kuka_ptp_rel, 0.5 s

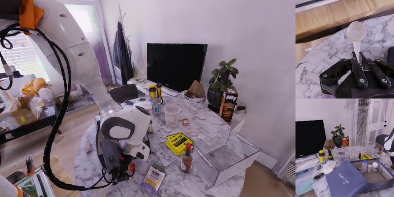R joints 14 22 -26 -148 17 136 -10, 267 -77 67, -49 16 -86, 34 94 -2, 13. Camera 171 -397 617, 65 58 -48, 63 -77 -8

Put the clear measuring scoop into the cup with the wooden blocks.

PTP_REL {A1 0.70, A2 -19.51, A3 -1.48, A4 2.32, A5 -13.34, A6 -12.73, A7 13.01}
GRIP(0.0)
